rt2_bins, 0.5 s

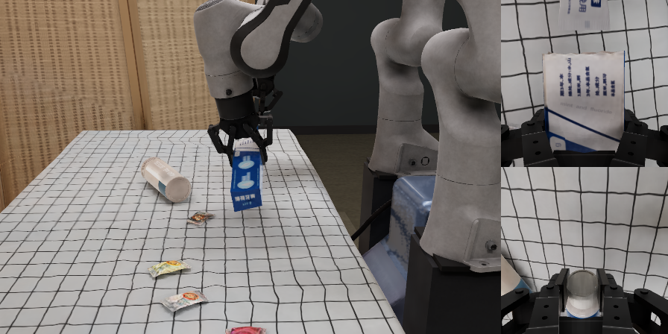R 386 -189 149, 18 36 -91, -98 -3 -21, 24. L 390 60 113, -21 -17 -96, -98 7 20, 50. Camera 374 1181 438, 1 -96 -29, -100 -1 0

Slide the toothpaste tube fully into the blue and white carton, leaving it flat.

0 129 129 132 128 128 128 254 128 128 128 128 128 128 224
